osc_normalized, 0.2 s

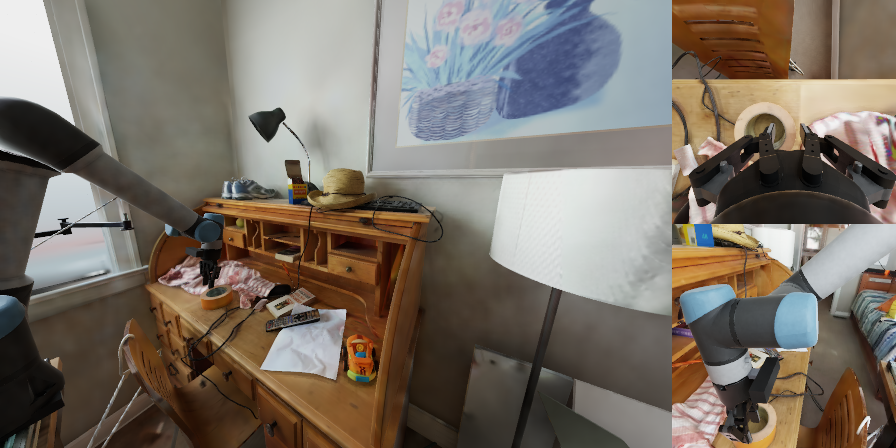R 456 134 84, -21 1 -98, 0 100 1, 40. Camera 93 -732 509, 84 50 -21, 51 -86 0

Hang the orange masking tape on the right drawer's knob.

[0.010, 0.007, -0.095, 0.000, -0.001, 0.004, 0.06]
